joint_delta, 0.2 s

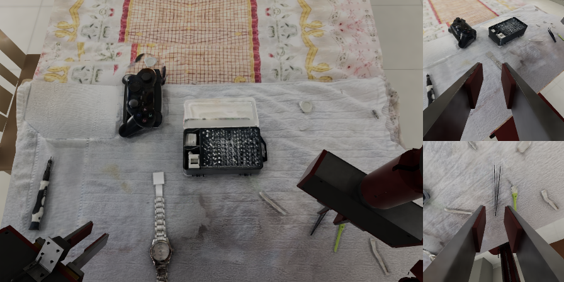R joints 132 -103 -79 -86 -20 125 23, 452 -263 79, 0 1 -100, -57 -82 -1, 24. L joints -77 -106 146 -137 29 91 2, 404 125 143, 62 -41 -67, -55 -83 0, 24. Camera 363 -60 624, 38 1 -92, 0 -100 -1

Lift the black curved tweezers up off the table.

R481503503512507469502501 L501501496497501502498498
